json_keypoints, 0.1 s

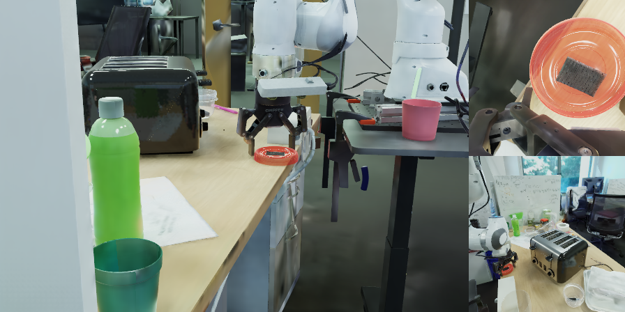R 360 290 5, 0 0 -100, 94 35 0, 87. Camera 355 1415 344, 7 -95 -29, -100 -8 0
{"arm": {"points": [360.4, 290.0, 125.1, 310.3, 271.0, 5.2, 410.3, 308.3, 5.1]}}

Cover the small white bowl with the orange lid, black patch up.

{"arm": {"points": [359.8, 289.0, 129.2, 319.3, 273.7, 9.2, 400.5, 304.0, 9.2]}}
